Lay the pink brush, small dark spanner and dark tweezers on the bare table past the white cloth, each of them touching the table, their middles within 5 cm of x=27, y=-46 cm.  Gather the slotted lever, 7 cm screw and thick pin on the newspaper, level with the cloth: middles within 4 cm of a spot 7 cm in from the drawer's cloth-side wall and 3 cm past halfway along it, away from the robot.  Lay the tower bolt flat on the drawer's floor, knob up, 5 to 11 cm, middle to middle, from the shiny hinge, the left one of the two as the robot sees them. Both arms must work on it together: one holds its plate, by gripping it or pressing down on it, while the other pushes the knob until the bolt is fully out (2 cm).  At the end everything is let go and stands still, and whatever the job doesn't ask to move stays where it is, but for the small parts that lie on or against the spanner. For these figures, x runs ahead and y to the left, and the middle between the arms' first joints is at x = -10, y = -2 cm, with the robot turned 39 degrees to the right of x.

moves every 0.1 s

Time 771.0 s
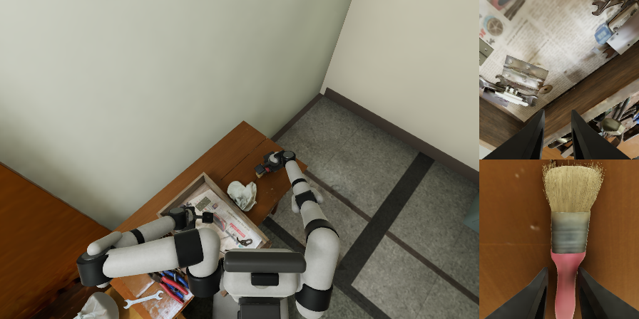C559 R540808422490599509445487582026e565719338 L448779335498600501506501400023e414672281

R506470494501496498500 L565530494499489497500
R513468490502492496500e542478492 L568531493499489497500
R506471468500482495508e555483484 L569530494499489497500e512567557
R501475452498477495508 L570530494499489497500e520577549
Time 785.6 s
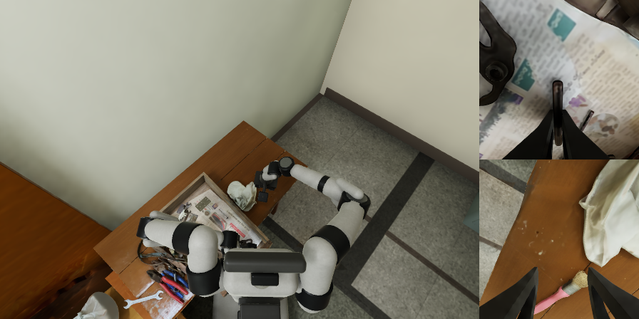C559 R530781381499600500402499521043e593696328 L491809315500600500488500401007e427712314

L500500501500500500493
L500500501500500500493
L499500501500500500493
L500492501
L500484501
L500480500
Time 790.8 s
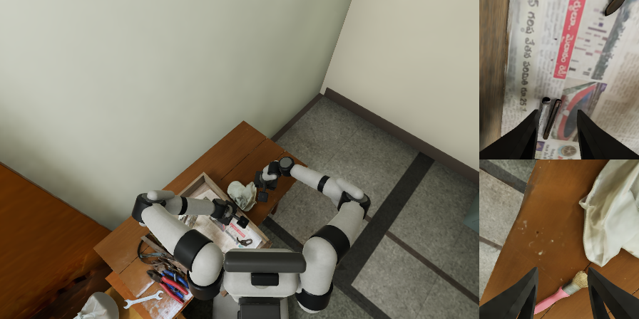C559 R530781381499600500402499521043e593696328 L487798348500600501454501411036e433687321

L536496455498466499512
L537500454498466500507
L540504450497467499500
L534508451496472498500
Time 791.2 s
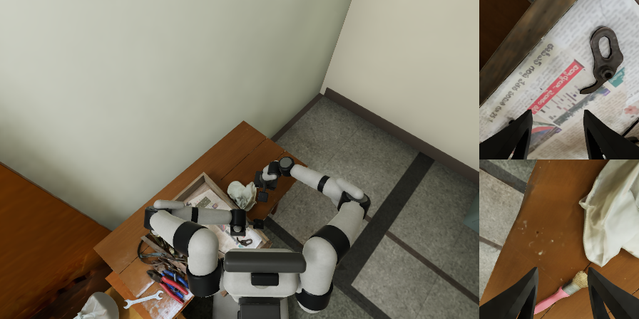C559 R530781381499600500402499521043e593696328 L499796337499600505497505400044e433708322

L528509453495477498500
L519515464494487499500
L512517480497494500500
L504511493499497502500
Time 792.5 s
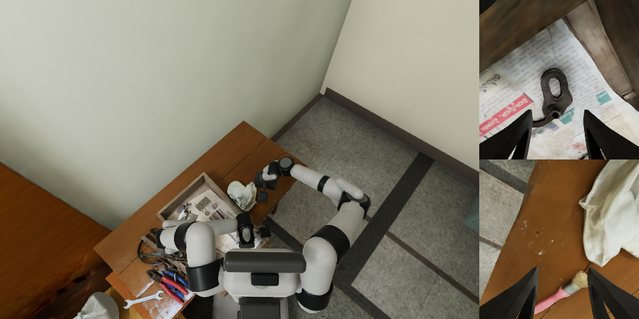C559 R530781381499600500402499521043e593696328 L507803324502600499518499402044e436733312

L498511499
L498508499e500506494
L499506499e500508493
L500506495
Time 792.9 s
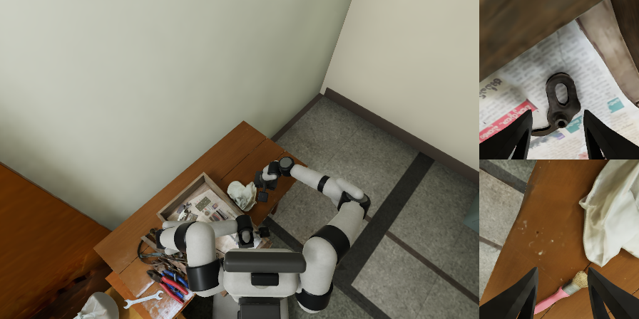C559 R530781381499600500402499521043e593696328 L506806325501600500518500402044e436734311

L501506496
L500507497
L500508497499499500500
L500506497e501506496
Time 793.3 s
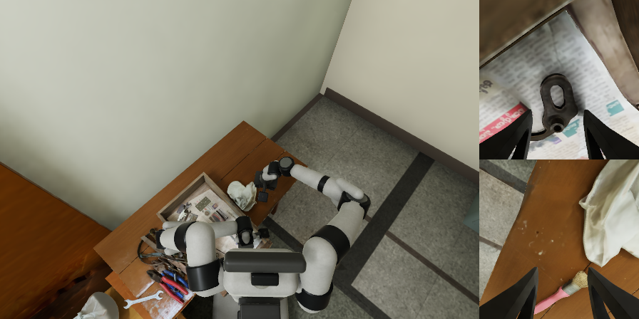C559 R530781381499600500402499521043e593696328 L506808324501600500518499402044e436734311

L501504499
L502501499
hold
hold
hold
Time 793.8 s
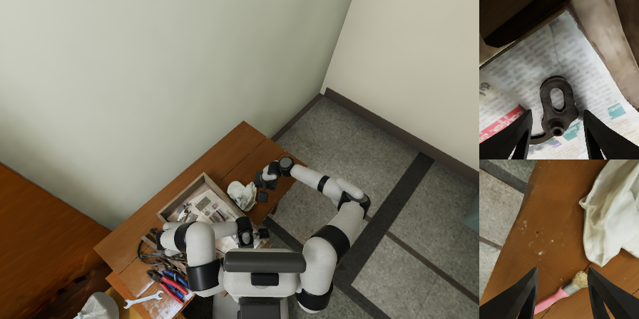C559 R530781381499600500402499521044e593696328 L506809324501600500519499402044e436735310

hold
L501500499
L500499499
L500499499500500500460
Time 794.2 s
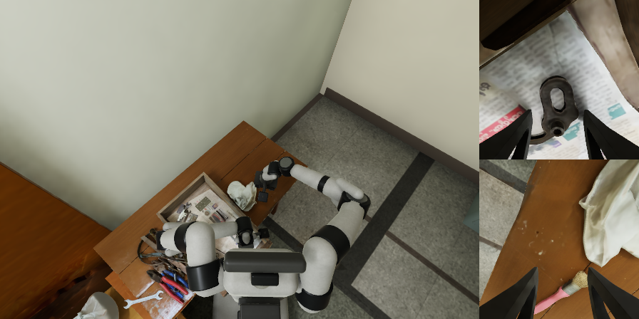C559 R530781381499600500402499521044e593696328 L506809324501600500519500402038e437735310

L500499499500500500460
L500500497499500500469
L500500498500500500470
L500500499500500500470
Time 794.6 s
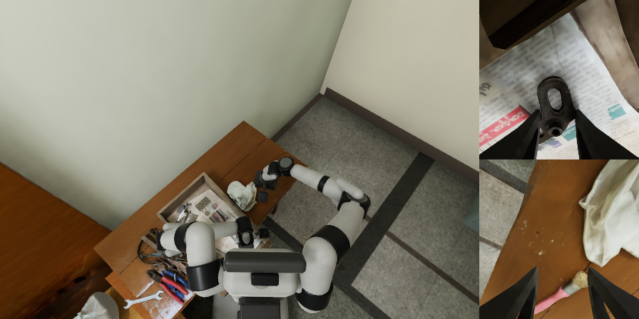C559 R530781381499600500402499521044e593696328 L506809324501600500519499402030e437735310

L500500499500500500470
L499492499
L499484499
L500481501
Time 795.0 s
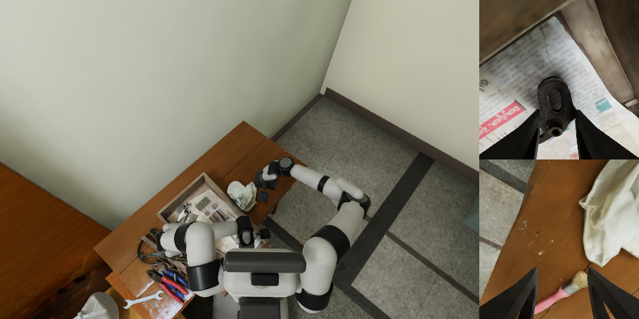C559 R530781381499600500402499521044e593696328 L507806323502600498519498402030e436736310

L498483503
L498489506
L498495505
L498498503
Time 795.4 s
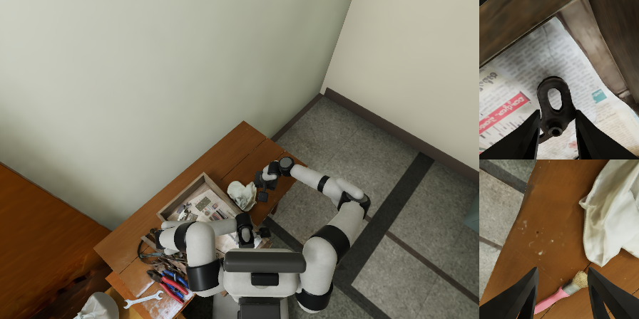C559 R530781381499600500402499521044e593696328 L507802323503600498518498402030e436734311

L498499503
L498499503
L499499502
hold
hold
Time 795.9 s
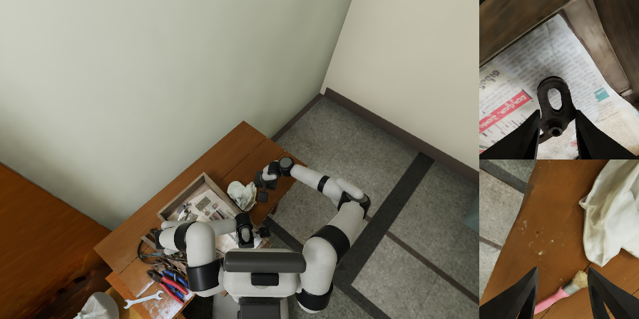C559 R530781381499600500402499521044e593696328 L506802323502600499519498402030e435731312

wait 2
L491499507500505500490
L483498513500510500490
L464496531502518501490
L454495543503523501490
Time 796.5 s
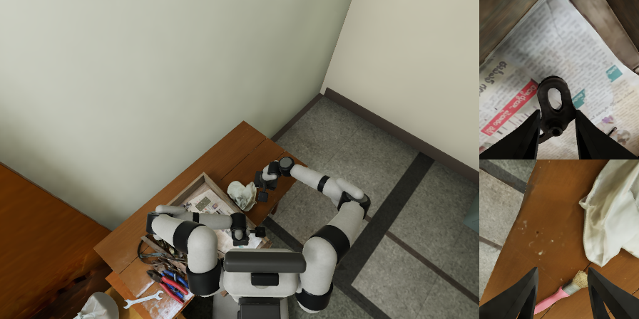C559 R530781381499600500402499521044e593696328 L502802326504600497504497400030e433714320

L444496548503527502490
L442497553504528502490
L447501543502526502490
L452505534500524502490
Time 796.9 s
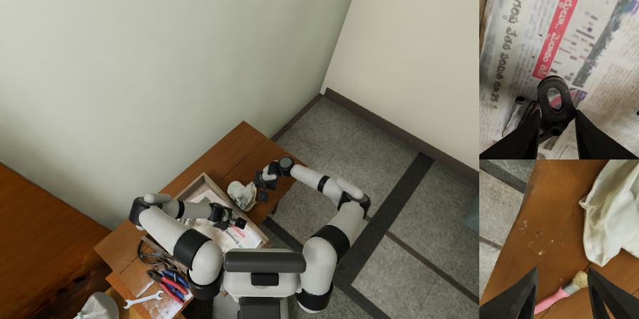C559 R530781381499600500402499521044e593696328 L480802346503600499462500407030e430686319

L466510522500517502490
L476513512500510502490
L489517502499505501490
L496520496498503500490
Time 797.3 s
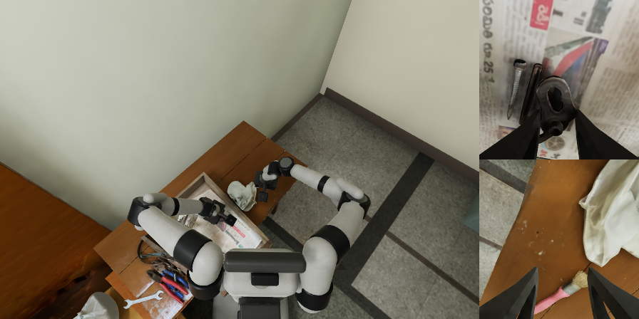C559 R530781381499600500402499521044e593696328 L471805352501600501452501412030e430684318

L500515495498502500490
L502507497
L502502499
hold
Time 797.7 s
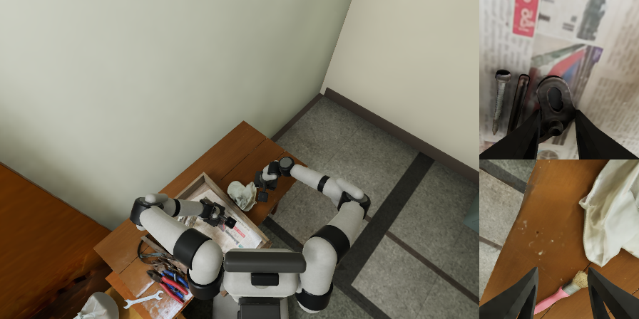C559 R530781381499600500402499521044e593696328 L471809350501600498451499413030e430687319

hold
R493500491500496501500 L501501500500502500514
R485501482500492501500 L500501500500501500509
R472502467501485503500 L499489499500500500508
R463503455502480503500 L499477499
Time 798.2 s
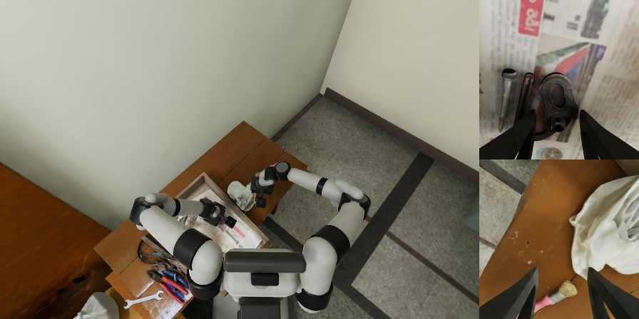C559 R526781375498600501401498512044e594696328 L471808351501600499450500413038e430687319

R457501448502477504500 L495457497502500490500
R456501447502477504500 L490445492504499481500
R453501447502476505506e491519504 L479437491507497475505
R452502445501475505506e487525505 L479435491508496472505
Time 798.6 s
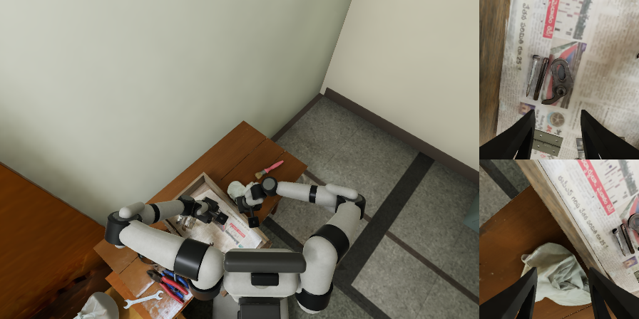C559 R509782355493600503402493481045e592699328 L470788350524597504451516415040e422672303

R454505443500476504505 L481434490509496470506
R455506444501476504500 L482433491509496470500
R454507443501475505500 L481432494509496470505
R454508444500475505500 L479432495509496471500
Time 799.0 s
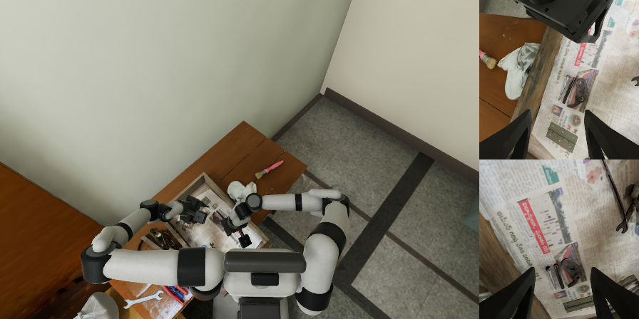C559 R492785334487599501414489451049e583709331 L465761345563576513465543417046e418665280

R454510443499475505500 L482437493508497472500
R454511444499476505500e458534502 L484442493507497473500
R460511451499479505500e462532498 L488459494505498480500
R466510459500483504500 L491472496504498487500
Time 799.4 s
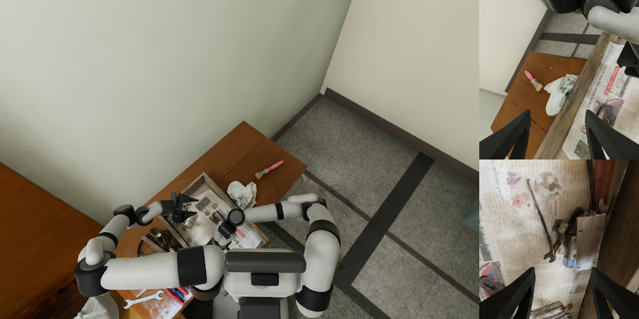C559 R474790312482598495436484425049e567721333 L460737342587546521487561422048e418664273

R478513474500490502500 L496487498501498494500
R483514483500495502500 L497495500
R492509492
R497503495
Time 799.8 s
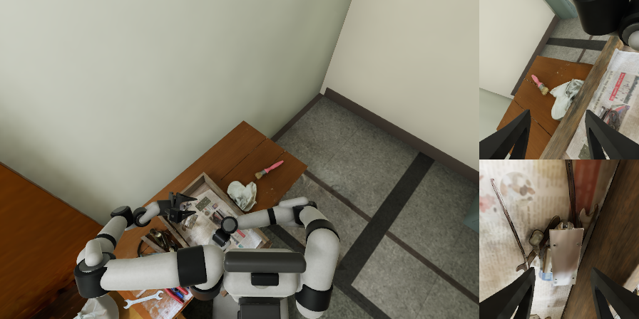C559 R470795307481598494441484421049e561725332 L459734342588542522490562422048e418663273

R497498498
R497498498
R497498498
R498499499
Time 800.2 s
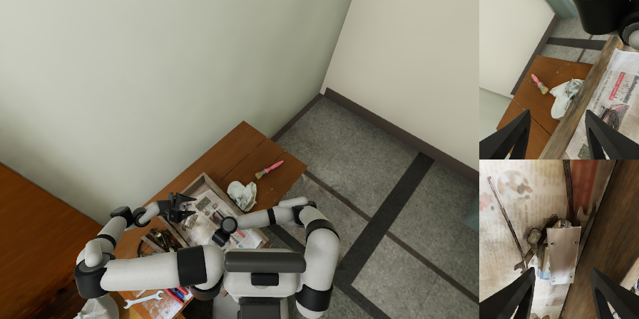C559 R469795306481598494441483421049e561725332 L459734342588542523491562422048e418663272

hold
hold
hold
R499504499
R499508499
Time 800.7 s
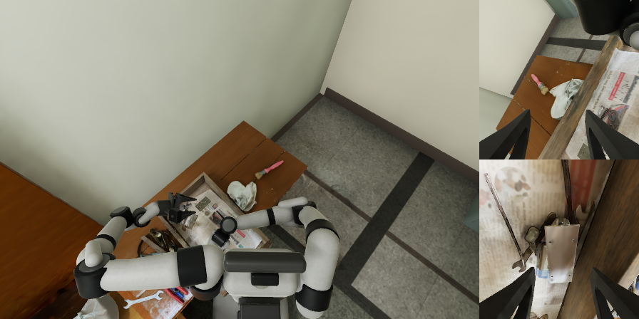C559 R468795306480598494442483421049e560726332 L459734342588542523491562422048e418663272

R499510498
R500510499499501499500
R499508499
R499507499
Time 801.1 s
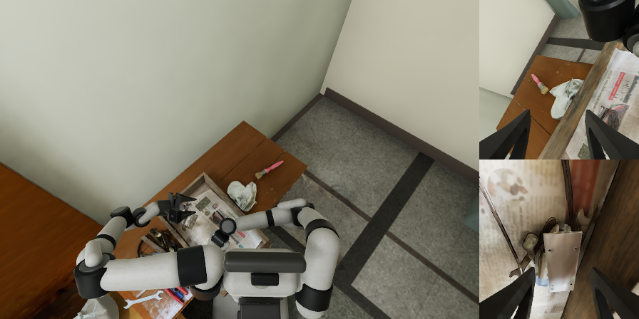C559 R468798306480598493441483421049e560727331 L459734342588542523491562422048e418663272

R499507499
R499506499
R500505499
R500505499
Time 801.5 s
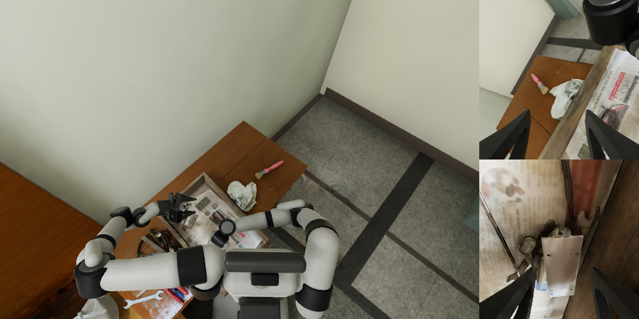C559 R468800306480598493441483421049e559728330 L459734342588542523491562422048e418663272

R500506499
R500506499
R500505498
R499505499
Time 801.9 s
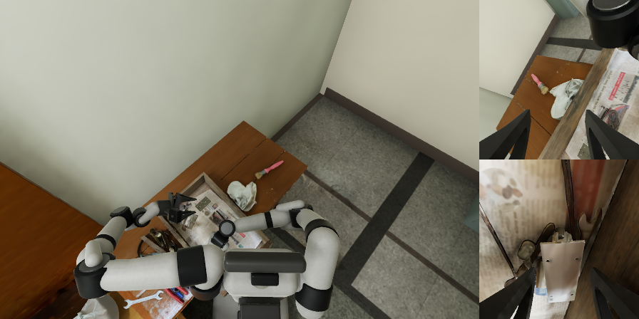C559 R467802306480598493441483421049e558729330 L459734342588542523491562422048e418663272

R499506499
R500506499
R500506498
R500506499
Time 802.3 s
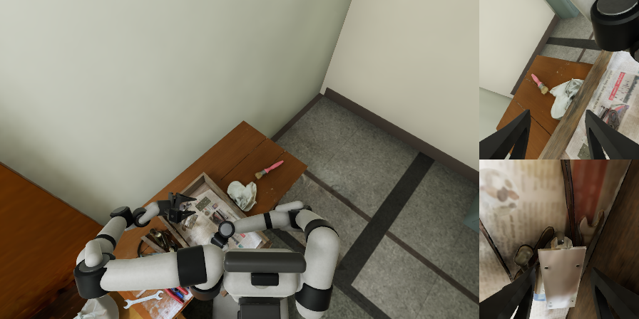C559 R467804306480598493441483421049e558730329 L459734342588542523491562422048e418663272

R500504500
hold
hold
hold
hold
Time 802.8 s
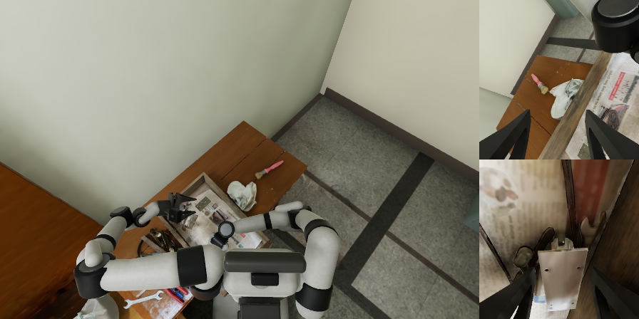C559 R467805306480598493441483421049e557730329 L459734342588542523491562422048e418663272

R501501499499500500460
R500500499499500500460
R501500500500500500464
R501500501500500500470
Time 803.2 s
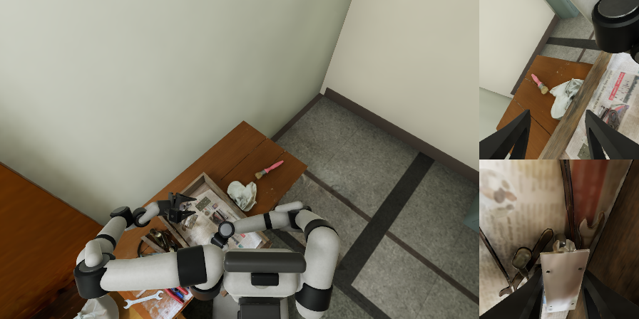C559 R467805305480598493441482421032e558730329 L459734342588542523491562422048e418663272

R501500501500500500470
R500500501500500500470
R500489501
R501479501
R504472502
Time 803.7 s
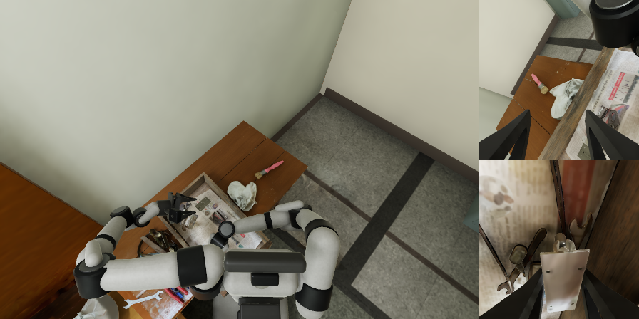C559 R467802303480598491442481421032e558729330 L459734342588542523491562422048e418663272

R505472510
R505484510
R503494506
R501499503
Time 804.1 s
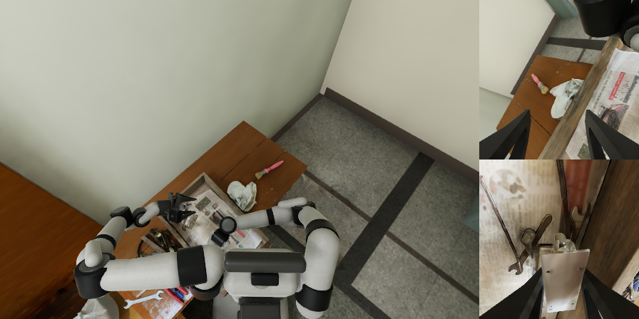C559 R468795305480598492442481421032e560726332 L459734342588542523491562422048e418663272

R501499502
R501499502
R500499502
R500499502
R500498501
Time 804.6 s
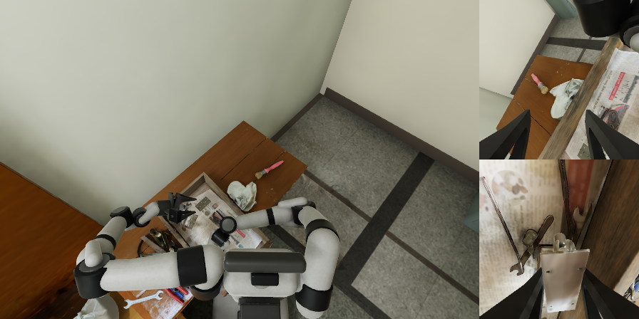C559 R469795306480598492442482421032e560726332 L459734342588542523491562422048e418663272

R499499501
R500499501
R500500501
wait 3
R502490506495502503490
R504479512490503505490
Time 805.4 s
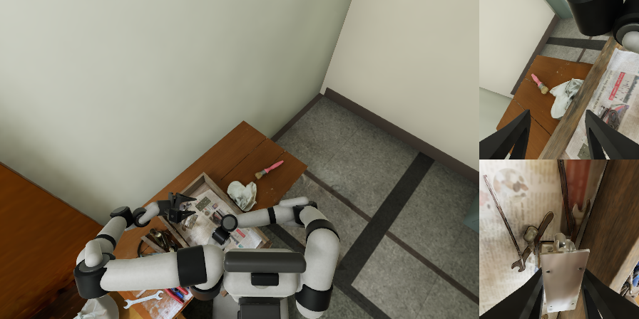C559 R469792307478597488441477423032e563724332 L459734342588542523491562422048e418663272

R508464521482505509490
R511455524477506511490
R511456526474508513490
R510461522473509513490
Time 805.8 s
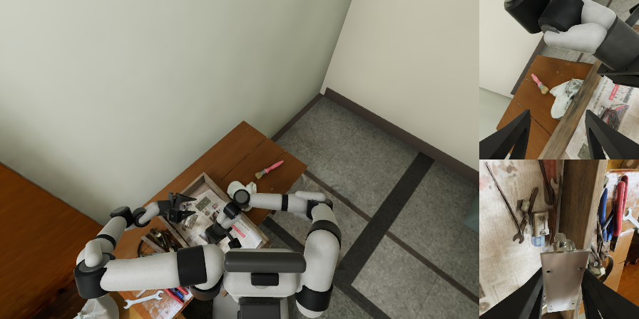C559 R471776316462586466441449437032e572719333 L459734342588542523491562422048e418663272

R507469515470509514490
R505474513470509514490e512518490
R503477509469509515490e507523488
R501476508469508516490
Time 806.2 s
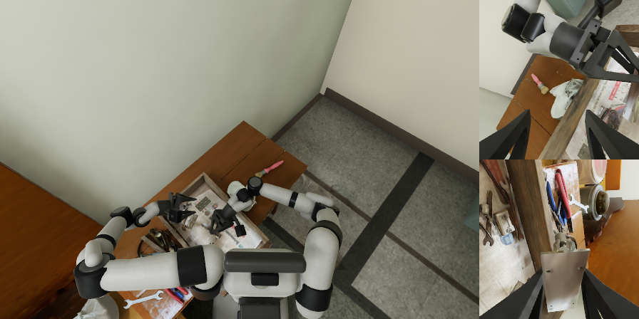C559 R473762324439553441451416476032e578724330 L459734342588542523491562422048e418663272

R500475509469508516490
R500474511469509515490
R500474510469509516490
R500473511469509516490
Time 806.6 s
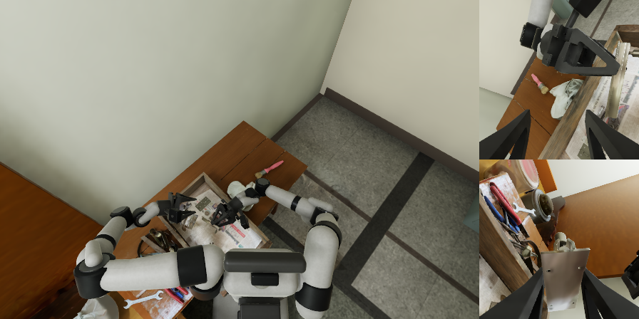C559 R474752329424512436469407519032e578730327 L459734342588542523491562422048e418663272

R500473512469509516490
R499472511470508516490
R499472511470508517490
R500473510469508517490e497521485
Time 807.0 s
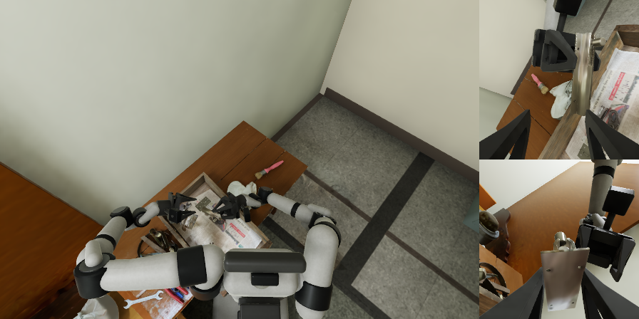C559 R475741336418470451494419558032e577735323 L459734342588542523491562422048e418663272

R501475510470508516490
R501477509472507514490
R500484507479505510490
R500490507485504507490
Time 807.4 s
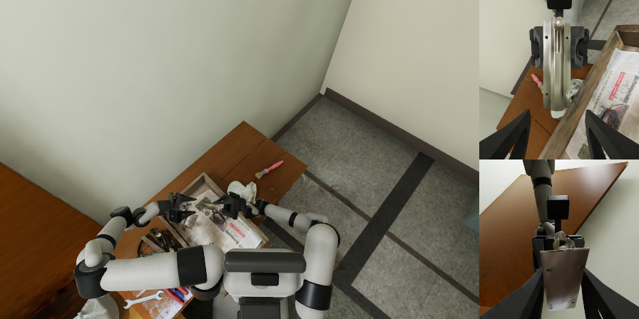C559 R476732340423443471513442581032e577741318 L459734342588542523491562422048e418663272

R499496503492502504490
R499499499497501502490e500507493
Re500505495
R499501498
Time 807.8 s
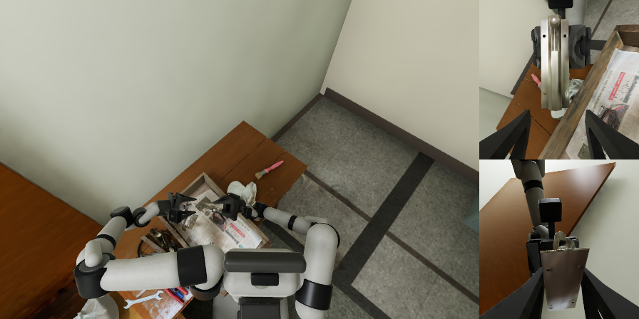C559 R475732340424440475515446583032e577742317 L459734342588542523491562422048e418663272

hold
hold
L510504504
L519508508500499499500
L524509508
